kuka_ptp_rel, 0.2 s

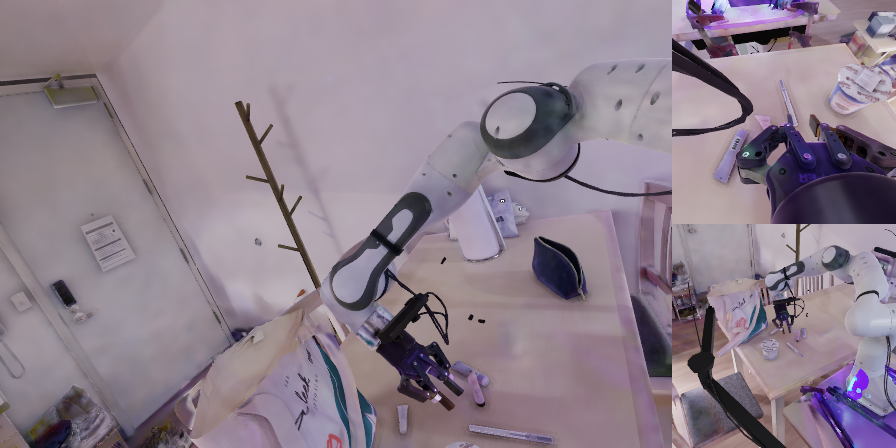R joints -31 65 39 -77 -21 87 28, 522 20 78, -68 19 -71, 27 96 0, 34. Camera 272 528 624, 55 -80 -23, -81 -46 -36

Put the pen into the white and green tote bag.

PTP_REL {A1 0.03, A2 0.02, A3 -0.10, A4 -0.02, A5 0.02, A6 0.03, A7 0.00}
GRIP(34.2)
